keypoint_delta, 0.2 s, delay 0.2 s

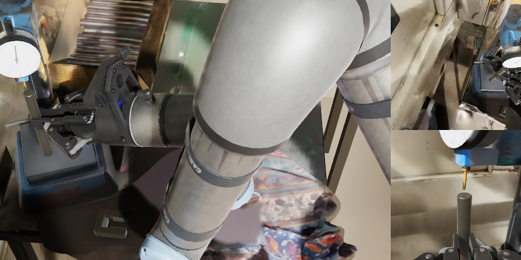R -234 703 579, -92 29 25, 26 -1 97, 14. L -338 439 423, -12 88 46, 96 -2 29, 88. Camera 867, 0 78 62, 100 0 0

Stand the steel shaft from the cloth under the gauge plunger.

R499501500494501476507502523
